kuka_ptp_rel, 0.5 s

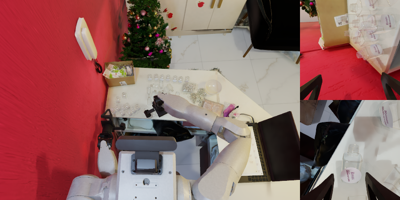R joints -53 -36 81 97 27 -32 80, 498 -53 39, -1 -2 -100, 87 49 -2, 47. L joints -29 -10 10 -125 -94 -12 27, 444 260 100, 92 4 -39, -39 -1 -92, 90. Camera 20 -21 1372, 39 3 -92, 4 -100 -1

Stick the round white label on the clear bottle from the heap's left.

R: PTP_REL {A1 -4.99, A2 6.53, A3 11.08, A4 -1.47, A5 14.30, A6 -14.14, A7 7.59}
R: GRIP(48.2)
L: GRIP(89.5)
